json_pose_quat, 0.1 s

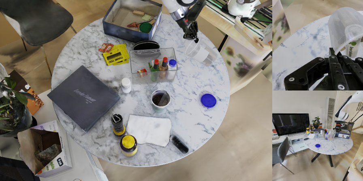R 447 15 191, -21 67 -71, 95 32 2, 5. Camera 1200 360 1094, -30 -33 -89, -74 67 0
{"arm": {"position": [0.447, 0.015, 0.191], "rotation": [0.303, -0.538, -0.752, -0.229], "gripper": 0.005}}

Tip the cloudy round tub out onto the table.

{"arm": {"position": [0.423, 0.023, 0.165], "rotation": [0.310, -0.547, -0.728, -0.272], "gripper": 0.000}}
